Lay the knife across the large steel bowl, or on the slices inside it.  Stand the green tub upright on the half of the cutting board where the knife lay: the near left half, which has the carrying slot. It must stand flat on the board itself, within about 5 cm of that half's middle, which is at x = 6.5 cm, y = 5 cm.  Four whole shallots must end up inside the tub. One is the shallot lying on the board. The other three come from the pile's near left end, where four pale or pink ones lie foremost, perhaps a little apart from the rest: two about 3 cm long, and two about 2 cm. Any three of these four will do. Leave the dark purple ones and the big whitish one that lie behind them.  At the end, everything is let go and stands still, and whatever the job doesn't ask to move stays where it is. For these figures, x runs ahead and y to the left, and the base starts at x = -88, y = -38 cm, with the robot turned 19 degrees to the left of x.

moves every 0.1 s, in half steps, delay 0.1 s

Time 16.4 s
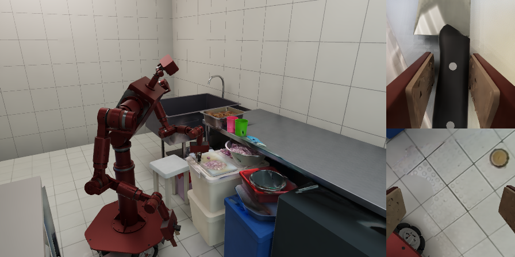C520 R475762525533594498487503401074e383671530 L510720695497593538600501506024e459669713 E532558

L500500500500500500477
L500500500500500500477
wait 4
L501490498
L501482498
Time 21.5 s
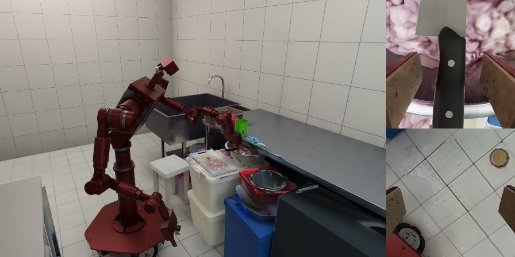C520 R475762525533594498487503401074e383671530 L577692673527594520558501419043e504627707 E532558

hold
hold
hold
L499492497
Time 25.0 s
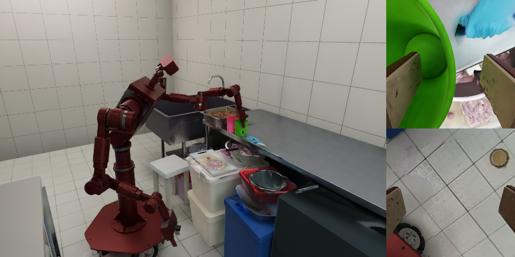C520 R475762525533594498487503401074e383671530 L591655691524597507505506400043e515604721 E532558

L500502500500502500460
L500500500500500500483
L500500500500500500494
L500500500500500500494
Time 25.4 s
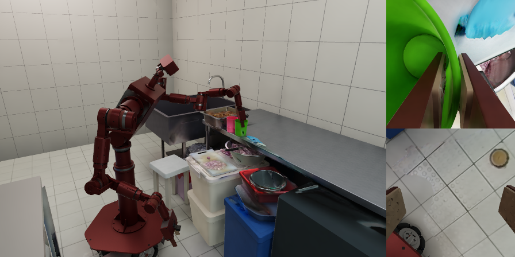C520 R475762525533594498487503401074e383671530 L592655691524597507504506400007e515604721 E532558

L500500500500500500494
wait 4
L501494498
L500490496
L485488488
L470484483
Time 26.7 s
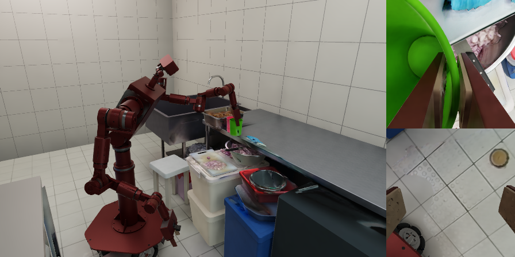C520 R475762525533594498487503401074e383671530 L579651684524597508504507400006e514609724 E532558

L412522489
L415536499
L417552512501500503495
L420560520e464580523
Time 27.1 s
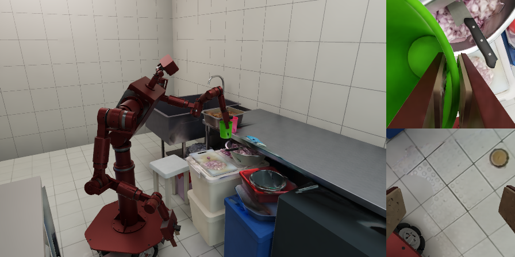C520 R475762525533594498487503401074e383671530 L560656682525596509504508400006e510621729 E532558

L421564524e454582526
L420568526502500501495
L420568526
L418568525
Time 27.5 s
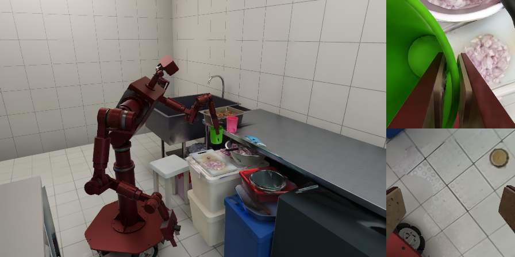C520 R475762525533594498487503401074e383671530 L543670687525596509504508400006e501637735 E532558

L420568526502500501495
L422568527
L432568522504500501495
L442568519e437550520
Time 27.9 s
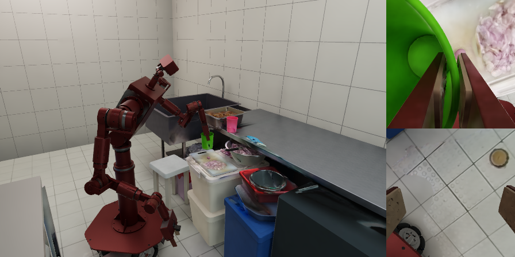C520 R475762525533594498487503401074e383671530 L527684692524596511505510401006e489649743 E532558

L461556513e446540514
L474548507
L488532504
L495522502
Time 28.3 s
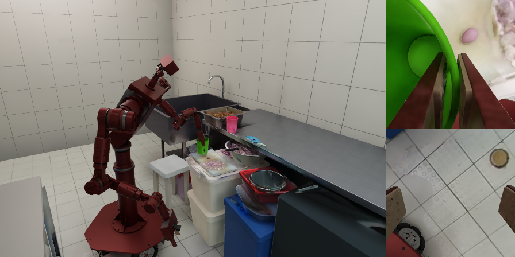C520 R476762525533594498487503401074e383671530 L519695695524596512505511401006e480656746 E532558

L499510502
hold
hold
hold
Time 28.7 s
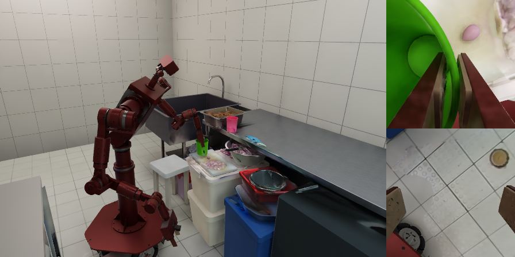C520 R476762525533594498487503401074e383671530 L519697695524596512505511401006e479657747 E532558

L501504498
L502510501
L502516501
L502522501500502500495
L500516500
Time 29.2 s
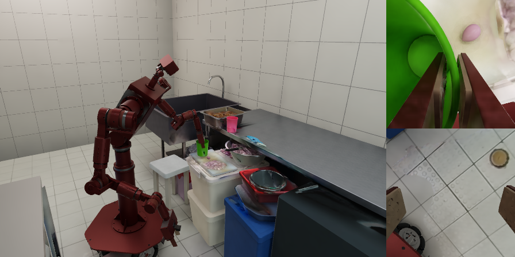C520 R476762525533594498487503401074e383671530 L519699695524596511505511401006e478657747 E532558

L500508500
L500504500500500500529e490508492
L500502500500500500529e490510492
L500500500500500500511
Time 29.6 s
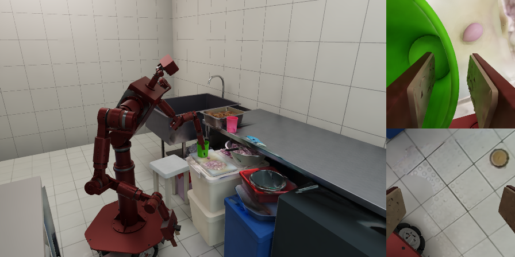C520 R476762525533594498487503401074e383671530 L519701695524596511504511401029e476658748 E532558

hold
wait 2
L500488500
L500476500
L507460498501506503500
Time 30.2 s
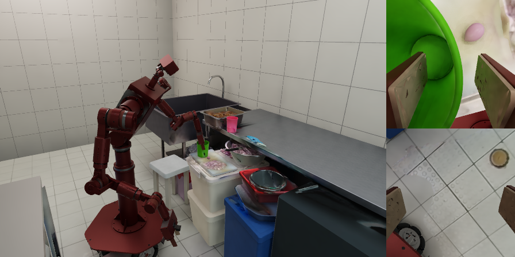C520 R476762525533594498487503401074e383671530 L519700696524596512504511401035e477658747 E532558

L511450498500512504500
L522444498502524507500
L528442500502534511500e543472486
L537452499501540513508e544466491
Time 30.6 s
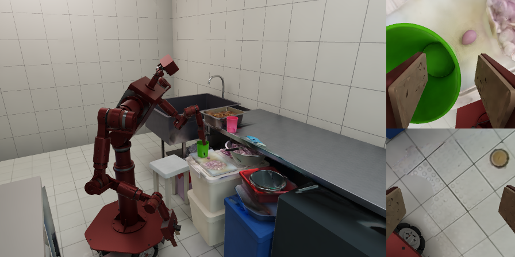C520 R476762525533594498487503401074e383671530 L522690695521597510489512401035e484653746 E532558

L540462496502546518508
L534482495504548518500
L528500493502546518500
L514530490502548518500
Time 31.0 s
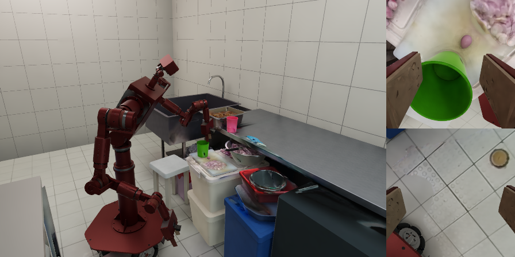C520 R476762525533594498487503401074e383671530 L530684694511599506454511412042e492646744 E532558

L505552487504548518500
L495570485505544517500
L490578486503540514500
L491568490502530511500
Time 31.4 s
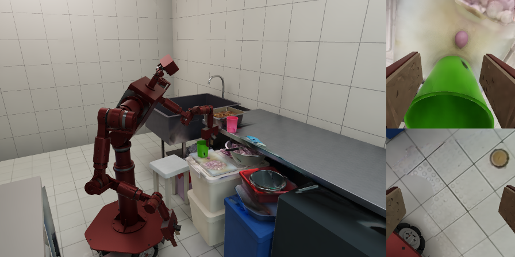C520 R476762525533594498487503401074e383671530 L530696692500600508425505434042e494644744 E532558

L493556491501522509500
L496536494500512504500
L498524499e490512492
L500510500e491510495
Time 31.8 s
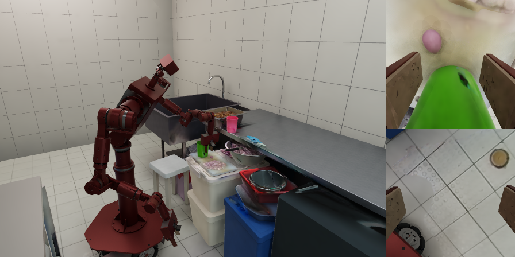C520 R476762525533594498487503401074e383671530 L529706690496600509416501445042e493645742 E532558

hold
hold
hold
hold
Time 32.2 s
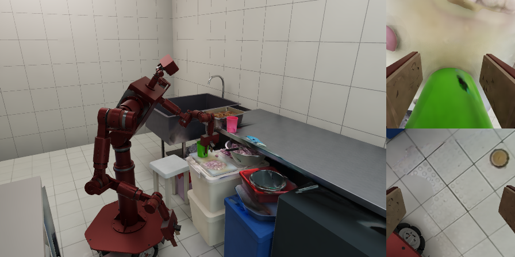C520 R476762525533594498487503401074e383671530 L529707690496600509416501445042e492647741 E532558

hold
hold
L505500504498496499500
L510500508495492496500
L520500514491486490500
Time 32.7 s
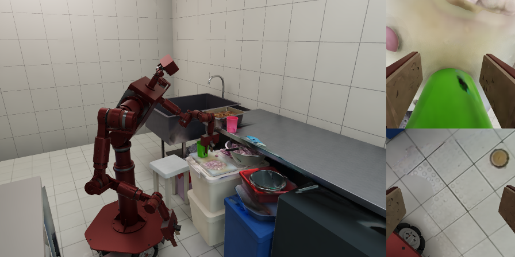C520 R476762525533594498487503401074e383671530 L529707690496600508417501444042e492647742 E532558

L531500520488478487500
L539502527482472485500
L548502533479468482500
L542502530483470483500
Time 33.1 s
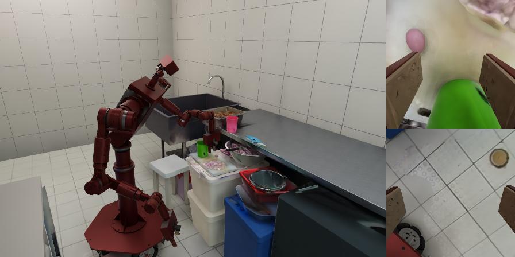C520 R475762525533594498487503401074e383671530 L537707694506600496428502430042e488649750 E532558

L533500525486474486500
L521500518491484490500
L513500511494490493500
L507500505496494499500
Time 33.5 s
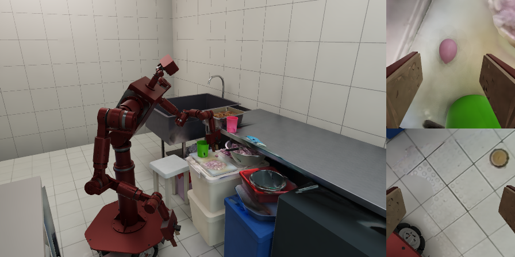C520 R475762525533594498487503401074e383671530 L543707699517598489441501419042e482650757 E532558

hold
hold
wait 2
L503510499
L503522499
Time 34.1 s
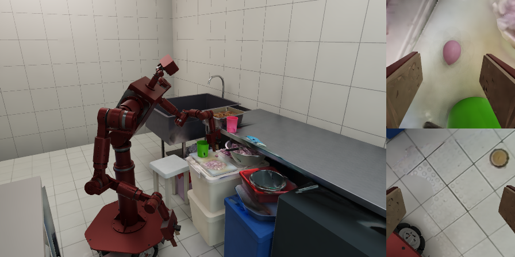C520 R475762525533594498487503401074e383671530 L544708700517598488443500418042e481651757 E532558

L506538496501500498500
L507552494
L506548496
L506538496
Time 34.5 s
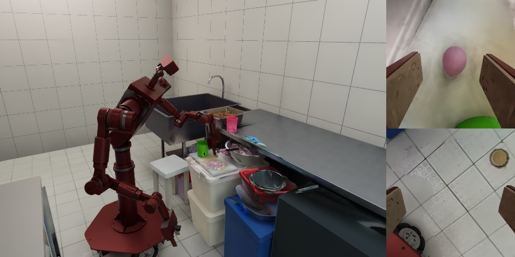C520 R476762525533594498487503401074e383671530 L546716699518598488443501418042e480652756 E532558

L503524497
L501510498
L501504498500500500495
L501502498500502500495
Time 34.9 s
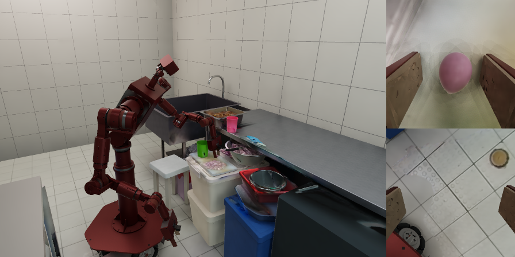C520 R476762525533594498487503401074e383671530 L546720698518598488443501418041e480653755 E532558

L500500500500502500495
L500500500500500500495
L500500500500500500495
L500500500500500500495
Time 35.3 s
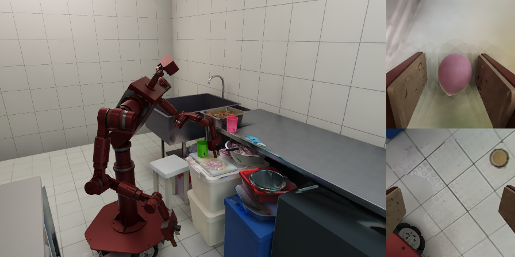C520 R476762525533594498487503401074e383671530 L546721698518598488442501418034e480653754 E532558

L500500500500500500495
L500500500500500500495
L500500500500500500495
L500500500500500500495
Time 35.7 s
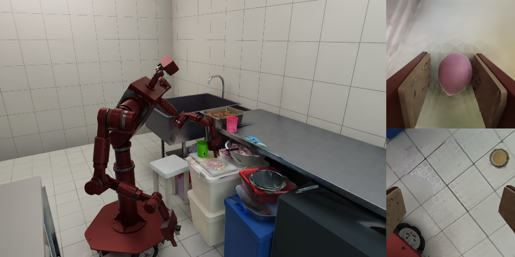C520 R476762525533594498487503401074e383671530 L546721698518598488442501418028e480653754 E532558

L500500500500500500495
L500498500500500500495
L500500500500500500495
L500500500500500500495
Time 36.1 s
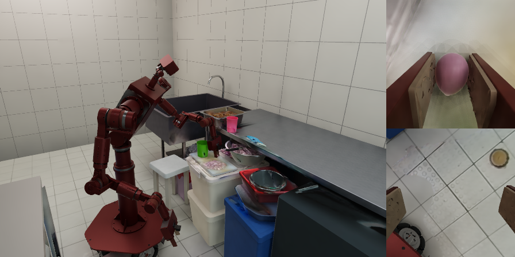C520 R476762525533594498487503401074e383671530 L546721698518598488442501418022e480653754 E532558

L500498500500500500495
L500500500500500500495
L500500500500500500508
hold
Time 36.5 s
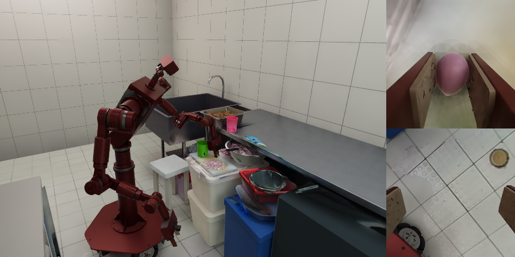C520 R476762525533594498487503401074e383671530 L546721698518598488442501418021e480653754 E532558

hold
hold
L499490502
L497482503
L492460504
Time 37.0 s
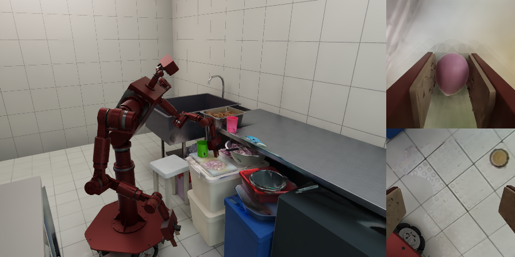C520 R475762525533594498487503401074e383671530 L546720698518598488442501419021e480653755 E532558

L489442502
L485418501501500503500
L479402499503498503500
L470400500505500504500
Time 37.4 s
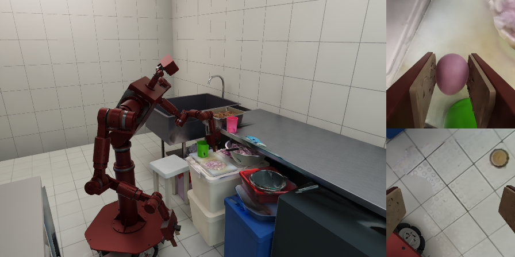C520 R476762525533594498487503401074e383671530 L543705698516598489442501419021e482651756 E532558

L463408501504500506500
L446438512504500506500
L430462523504500506500
L425488530504500508500e467522514
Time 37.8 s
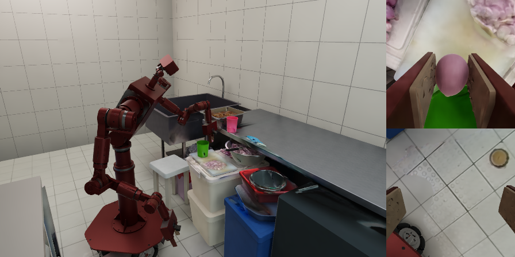C520 R475762525533594498487503401074e383671530 L533689700513599492442501418021e485648757 E532558

L431506532504500506500e458526515
L447510523
L464508517501500503500
L484504509
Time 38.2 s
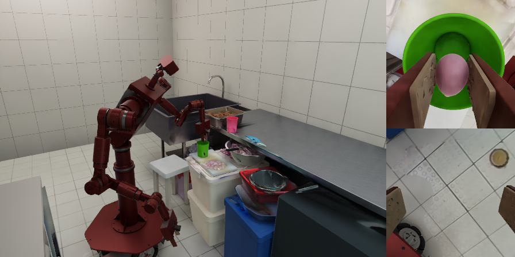C520 R475762525533594498487503401074e383671530 L520689705509599495442501418021e479651760 E532558

L497502503
hold
hold
L500510500
L498522499
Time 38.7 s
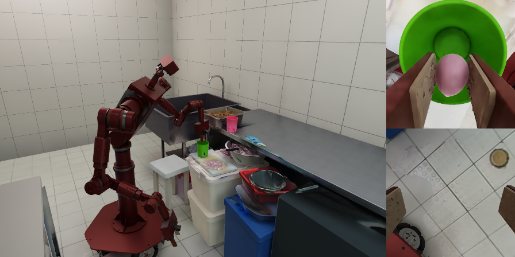C520 R476762525533594498487503401074e383671530 L519690706509599495443500418021e477652761 E532558

L498546499
L498568499
L496568500
L495564502
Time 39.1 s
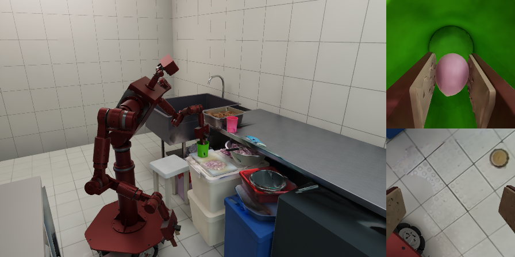C520 R476762525533594498487503401074e383671530 L518700706509599494443500418021e473654762 E532558

L497540501e479516494
L500522500e486512491
L500510500500500500514
L500504500500500500512
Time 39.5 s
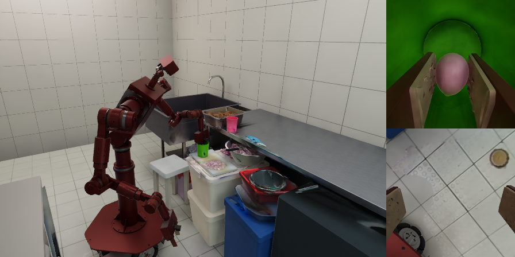C520 R476762525533594498487503401074e383671530 L518708706508600495443501418026e469657762 E532558

hold
hold
hold
hold
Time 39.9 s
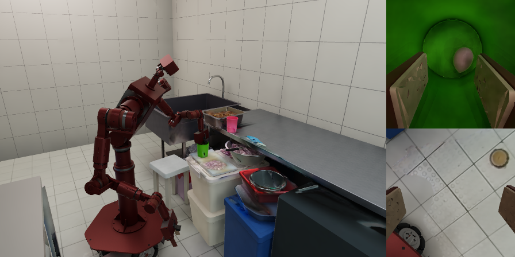C520 R476762525533594498487503401074e383671530 L518708706508600495443501418034e468657762 E532558

hold
hold
L500488500
L500474500
L502444501
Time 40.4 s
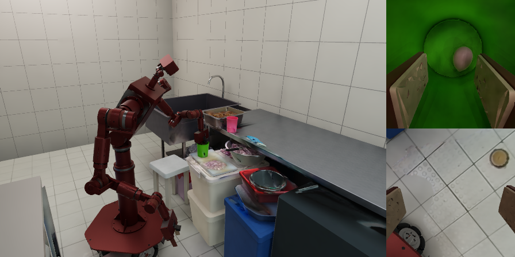C520 R476762525533594498487503401074e383671530 L518707706508600495443501418034e469657762 E532558

L503422503
L511402510
L517392517
L524410528498500495509e534480495
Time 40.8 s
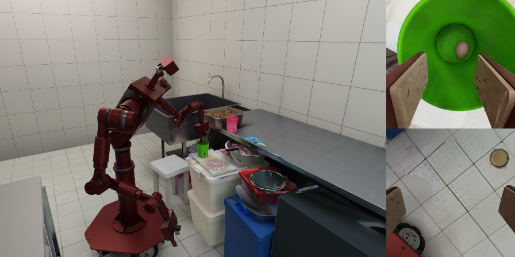C520 R476762525533594498487503401074e383671530 L519690708508600495443501418034e475653762 E532558

L526436539495500492509e508488514
L521486553487498483500
L520524563483498472500
L510564572479496469500
